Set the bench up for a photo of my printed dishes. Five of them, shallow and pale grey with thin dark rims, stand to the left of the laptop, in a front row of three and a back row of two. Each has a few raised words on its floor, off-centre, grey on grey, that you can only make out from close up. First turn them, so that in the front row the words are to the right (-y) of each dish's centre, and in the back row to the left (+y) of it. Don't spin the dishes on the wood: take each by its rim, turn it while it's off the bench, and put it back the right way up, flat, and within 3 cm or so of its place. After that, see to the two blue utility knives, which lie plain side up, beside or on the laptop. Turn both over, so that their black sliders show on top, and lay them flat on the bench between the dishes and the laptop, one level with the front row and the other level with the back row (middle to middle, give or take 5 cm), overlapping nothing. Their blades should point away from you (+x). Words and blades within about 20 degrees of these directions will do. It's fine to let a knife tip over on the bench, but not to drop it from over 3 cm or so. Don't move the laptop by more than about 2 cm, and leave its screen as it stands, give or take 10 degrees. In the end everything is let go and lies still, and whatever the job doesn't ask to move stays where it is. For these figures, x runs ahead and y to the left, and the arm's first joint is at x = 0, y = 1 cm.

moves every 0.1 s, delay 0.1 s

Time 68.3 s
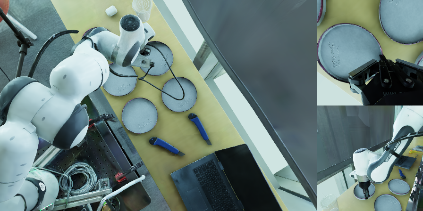C582 R470788346500600500401500512002e425652262

R500499487500485500498
R500499482500479500498
R500499477499475499498
R501497474499472499498
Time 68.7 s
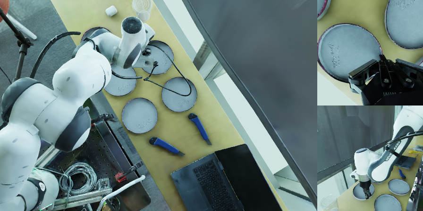C582 R470789344499600501400499497002e426652261

R501494472499471499498
R501492472499471499498
R502489471499471498498
R503488472499470498498
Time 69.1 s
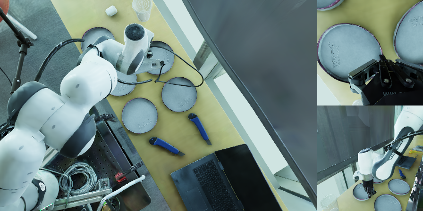C582 R472791339498600501405499470002e430651257

R503488472499470498498
R505489473499470499498
R506489474499470499498
R508490475499470498498
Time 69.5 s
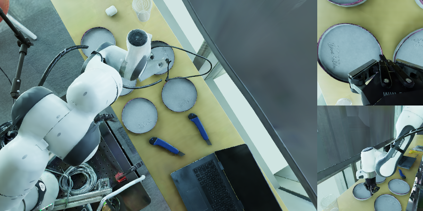C582 R475790333498600501419499441002e434649253

R508490476499470498498
R509490478499470498498
R509490479499470499498
R511491481499470499498
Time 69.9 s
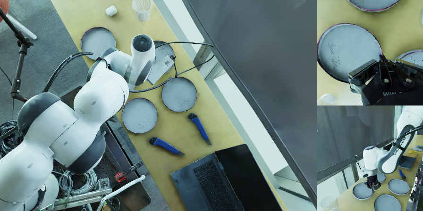C582 R480790328499600501440500420002e438649248

R511492481498470499498
R512493483498470499498
R512495484497470499498
R513496487497470499498
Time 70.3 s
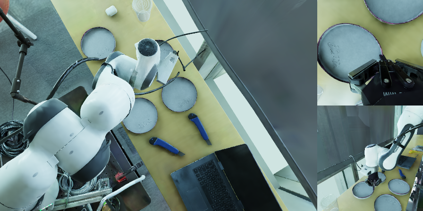C582 R485789325500600502462502407002e441649245

R514498489497470499498
R516499493498470499498
R517500495498471500498
R518501497498471500498
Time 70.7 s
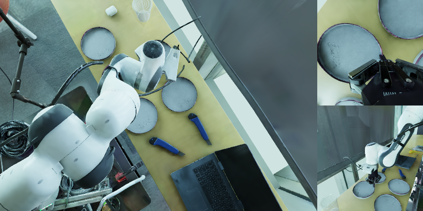C582 R489788323500600502491502400002e443649241

R519502499497471500498
R519502501498470499498
R518503503498470499498
R518503505498470499498
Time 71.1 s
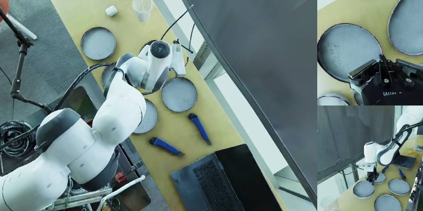C582 R495787323500600502520502402002e446653239

R517503506497471499498
R516504507497473499498
R514505507497476500498
R510509505498481500498
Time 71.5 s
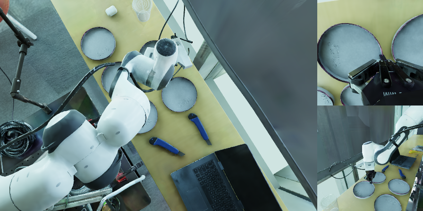C582 R501787325500600502549501413002e447659239

R507511503498486500498
R504511501498491499498
R501511500497495499498
R499510500497496499498e502515499
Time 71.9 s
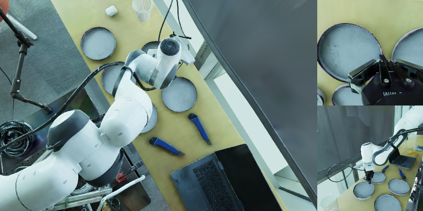C582 R503790326500600502557502418002e448663240

R499509500497497499498e502514498
R498507500
R499507498
R499506498
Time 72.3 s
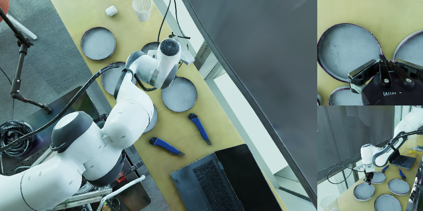C582 R504793326500600502559502419002e448667239

R498504499
R497502499
R497500499
R497500499497500499498
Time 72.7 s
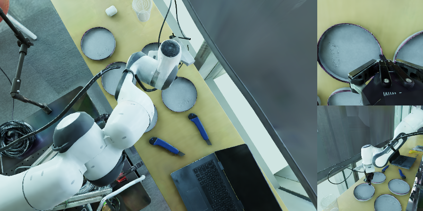C582 R504794326500600502559502419002e448668239

R497499498497500499498
R497500498497499499498
R497500499
R498500499
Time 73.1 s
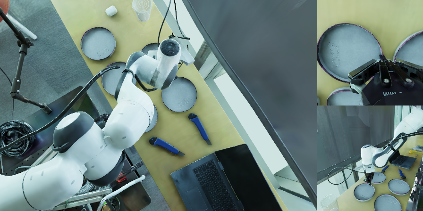C582 R503794326500600501559501420002e448668239

hold
hold
hold
hold
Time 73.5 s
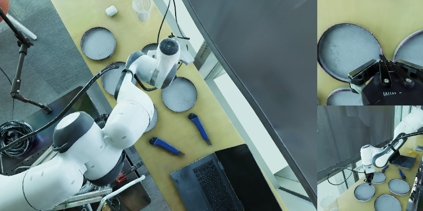C582 R503794326500600500559500419002e448668239

R499499501500500500524
R500499500500500500524
R500494499500501500522
R501488498500501500513
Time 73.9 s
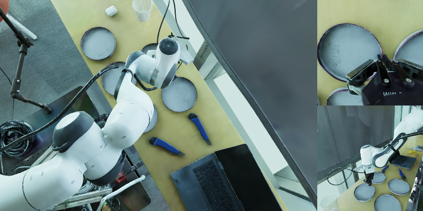C582 R503794326500600500559500419022e448667239

R504479489500504500505
R507470479500507500500
R509469465499511501500e512463470
R509471453499514502500e513459464
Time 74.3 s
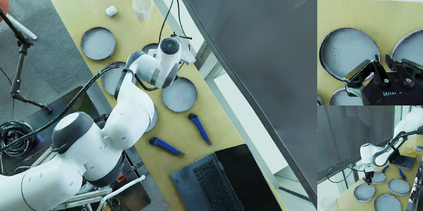C582 R505790325501600500555500416026e449665238

R508475448499515502500
R506482445499515501500
R504486446500516501500
R504489448501517500500
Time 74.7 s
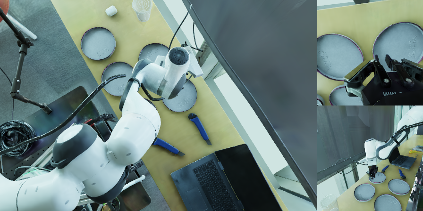C582 R512785310500600499539499408026e452658229

R501491461501512500500
R502494460501512499500
R504496459501514499500
R505498456501515499500
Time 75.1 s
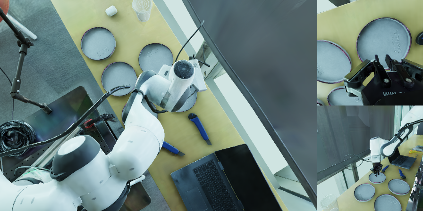C582 R515784299500600498525499403026e454654222

R504497462502512500500
R503497465502511500500
R501497470502510500500
R500497474502510500500
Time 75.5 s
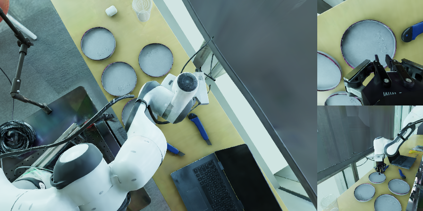C582 R518786289500600498514498401026e455652217

R499496478502509500500
R499496481502507500500
R498495483502506500500
R497495487502504500500
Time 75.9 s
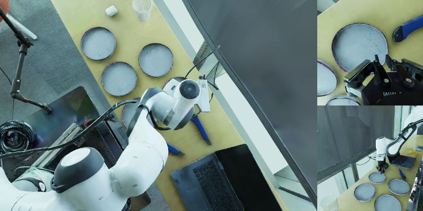C582 R519787284500600498507498400026e455651215

R497495488502504500500
R497495488502504500500
R498495487502504500500
R498496486502504500500
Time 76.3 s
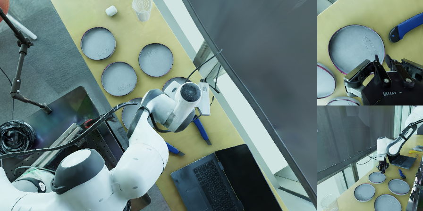C582 R520787282500600498504498400026e455651214

R497495488502504500500
R496495491502503500500
R495494493502502500500
R495493495
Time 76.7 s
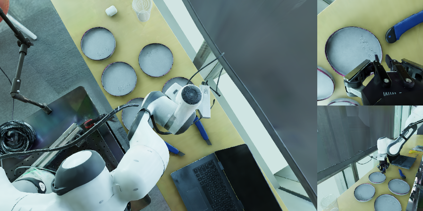C582 R520787280499600498502498400026e455651213

R495493495
R496493495
R495494494
R495496495
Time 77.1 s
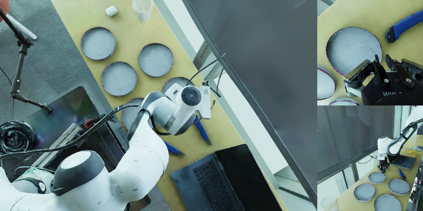C582 R520786280500600499500499400026e455649213

R496499497
R497500499
R499502501
R501502502
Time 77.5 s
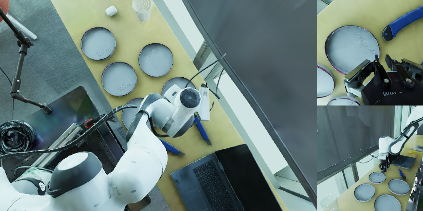C582 R519785279500600499500499400026e455647213

R502502502
R502501502
R502501502
R502501502
R502501502
R502501502
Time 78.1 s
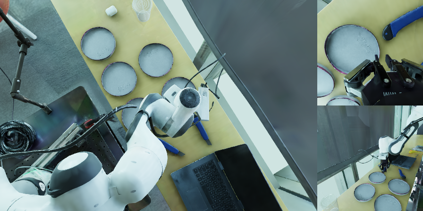C582 R519785279500600499500499400026e455647213

R502501502
R502502502
R501502502
R501502501
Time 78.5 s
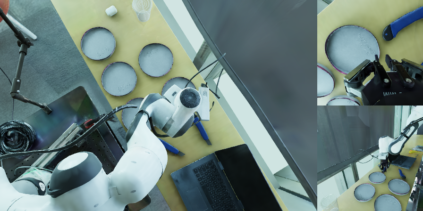C582 R519785279500600499500499400026e455647213

R500502501
R500503501
R500503501
R500502501
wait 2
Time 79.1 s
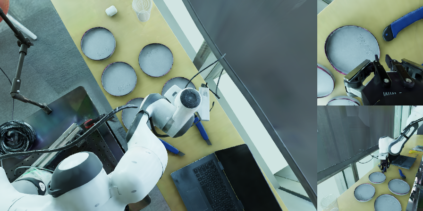C582 R519786279500600500500500400026e455648213

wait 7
R499502499
R499504499
R500510499
R500515499
R501520499
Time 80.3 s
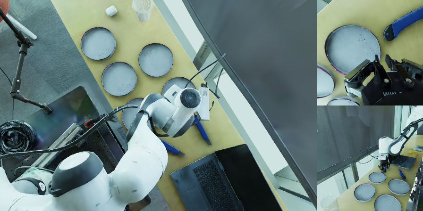C582 R519787279499600500500500400026e455649213

R502522499
R504519499
R505515499
R507510499500499497500
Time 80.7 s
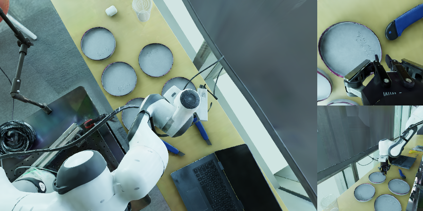C582 R518792279497600500500500400026e456652213

R507505499500499497500
R507503499500499497500
R506502498500499497500
R505502498500499497500
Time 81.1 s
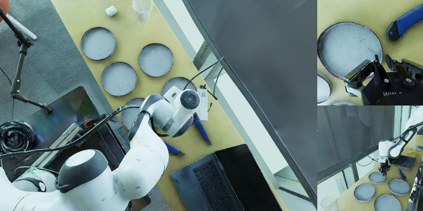C582 R518793279497600500500500400026e456653214

R505502498500499497500
R504502498499499497473
R502502499499499498474
R500501499500500499477
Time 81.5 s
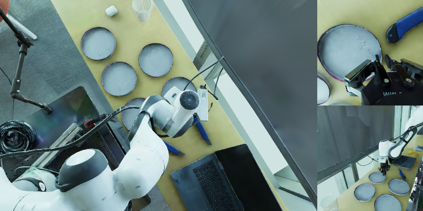C582 R519794279500600500501500400014e456654214

R500500500500501500486
R500500499500501500495
hold
hold
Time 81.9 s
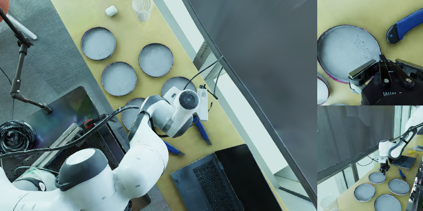C582 R519794279500600500501500400003e456654214

hold
hold
hold
hold
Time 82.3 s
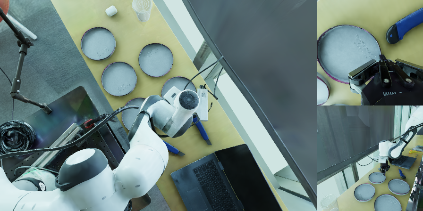C582 R519794279500600500501500400003e456654214

hold
R499493499
R499487499
R499482499
R499476499
R498477500
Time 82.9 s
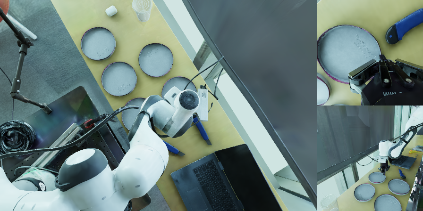C582 R520793279501600500500500400003e456653214

R495480499
R493485498
R491488498
R491489498
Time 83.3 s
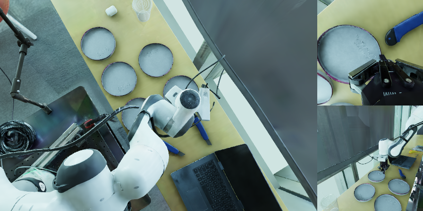C582 R521791279502600500501500400003e456651214

R492489498
R493490497
R495492497
R496495498
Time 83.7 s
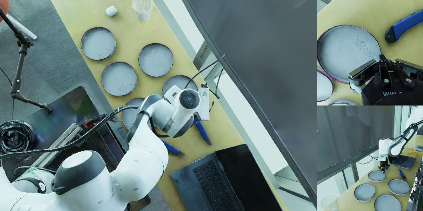C582 R520788279501600500501500400003e455650213

R498498499
hold
R500502501
R500502502
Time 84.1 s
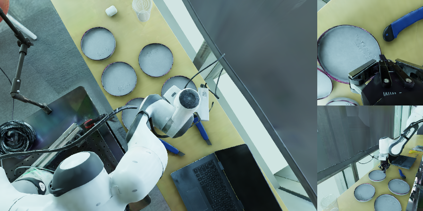C582 R519787278500600499501499400003e455649213

R501502501
R501502501
R501502501
R501502501
R501502501
R501502501
R501502501
R501502501
R501502501
R501502501
R501502501
R502501501
R502501501
R502501501
R502501501
R501501501500502500497
R499500501500504500497
R494500502500510500497
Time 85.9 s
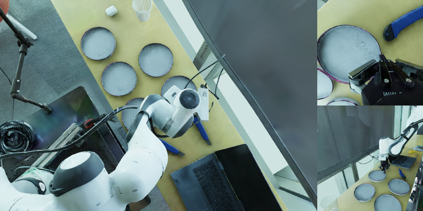C582 R519788279499600500500500400003e455649213

R489500502500516499497
R484500503500522499497
R479499503499526499497
R477497503499528499497
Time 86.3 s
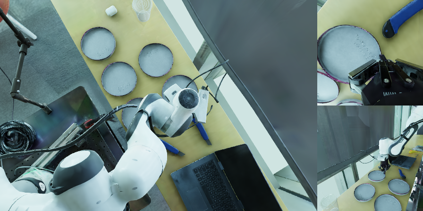C582 R517789280498600500485500401003e455649214

R477494502499529498497
R478490502499530498497
R478489501498530498497
R479488502498530498497
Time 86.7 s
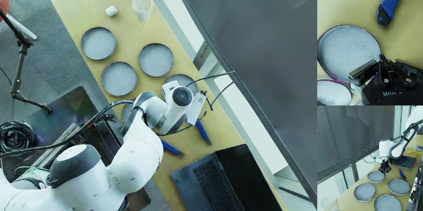C582 R511791283498600501458500409003e454648217

R479488504498530498497
R480489505498530498497
R481489506498530498497
R482489507499530498497
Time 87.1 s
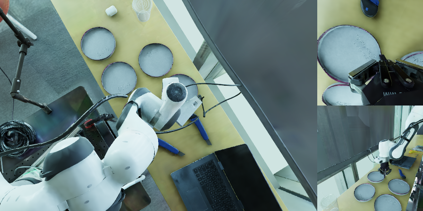C582 R506790286497600501434499425003e452645222

R483490508499530497497
R485490508499530497497
R486490509498530498497
R488490510498530498497
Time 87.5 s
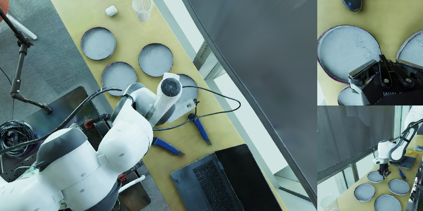C582 R502790291498600501415499448003e449643227

R490490511499530498497
R492491512499530498497
R495491513499530498497
R497492514499530498497
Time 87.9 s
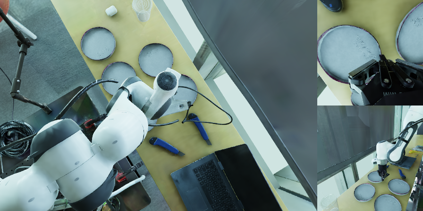C582 R499790296497600501403498474003e446643232

R500492515498530498497
R502493515498530498497
R503494515498530498497
R504496515498530498497
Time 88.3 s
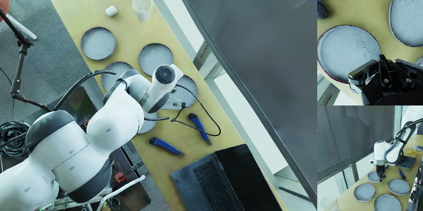C582 R498788303498600501400498507003e443643238

R505497514498531499497
R507499514498531499497
R508501514497530500497
R510502513497530500497
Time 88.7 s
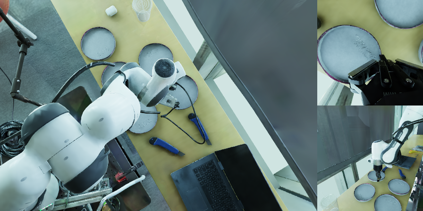C582 R499787308499600502405499532003e441644242

R511503513497530500497
R513504512497531500497
R514504512497531500497
R516504511498531500497
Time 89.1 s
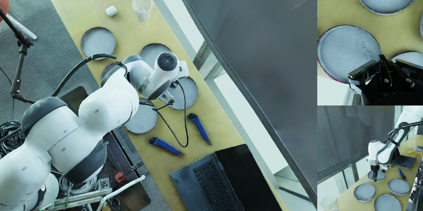C582 R502787314500600502421499561003e439648246

R517504510498530500497
R518504508497530500497
R519504507497531501497
R520504507497531501497
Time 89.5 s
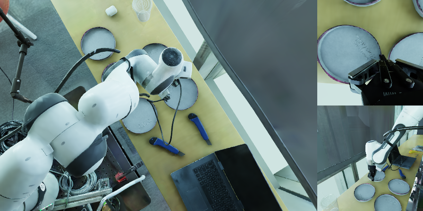C582 R506787318500600502439498579003e438652249

R521504506497531500497
R522504504497531500497
R522505503497531500497
R523505501498531500497
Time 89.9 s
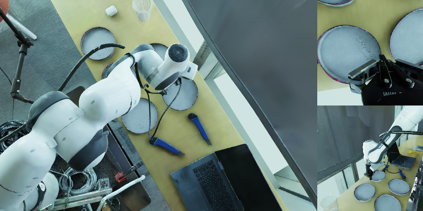C582 R512787321499600502468498595003e438658252

R524505500498531500497
R522506497497528500497
R520507496497526500497
R516510496497521500497
